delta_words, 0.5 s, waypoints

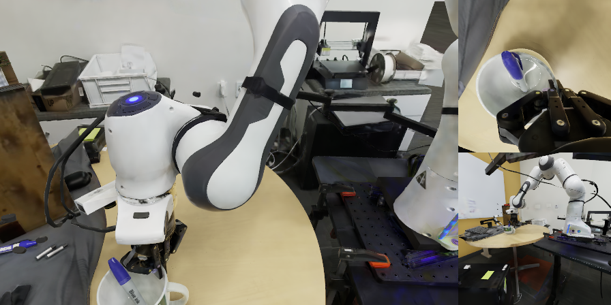R -132 499 323, -4 100 -5, 65 6 76, 6. Camera 568, 0 57 82, 100 0 0

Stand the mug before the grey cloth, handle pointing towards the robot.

R right 1 up 1 away 1 tipaway 0 open 36
